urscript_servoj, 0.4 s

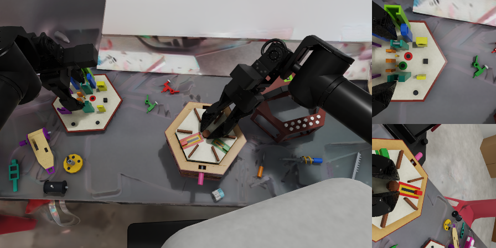R joints -53 -28 70 -66 -18 -12 81, 378 -9 147, -46 63 -63, 82 58 -2, 20. L joints -63 40 -78 -50 0 8 -68, 532 341 69, -2 -17 -98, -100 -2 3, 73. Camera 151 56 914, 31 -2 -95, -5 -100 0
servoj([-0.9295, -0.4956, 1.2159, -1.1549, -0.3076, -0.2022, 1.4123]) # right
rq_move(201) # right
servoj([-1.0972, 0.7009, -1.3621, -0.8682, 0.0019, 0.1362, -1.1798]) # left
rq_move(54) # left

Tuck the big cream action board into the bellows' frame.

servoj([-0.9261, -0.4848, 1.2187, -1.1321, -0.3037, -0.2186, 1.4121]) # right
rq_move(255) # right
rq_move(169) # left
